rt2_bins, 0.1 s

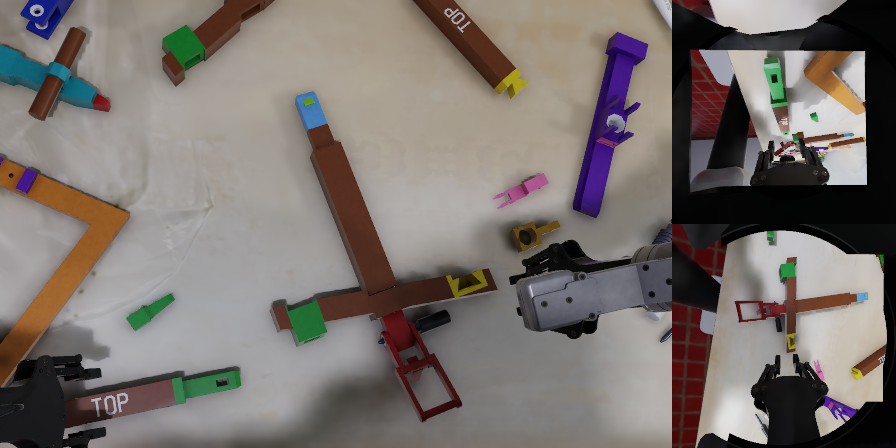R 297 -128 123, 3 39 -92, 96 26 14, 24. L 185 286 85, 11 -59 -80, 99 17 1, 46. Camera 178 198 848, 24 -18 -96, 1 -98 18

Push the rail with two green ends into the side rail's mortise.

0 128 128 128 128 128 128 170 128 131 126 132 129 129 93
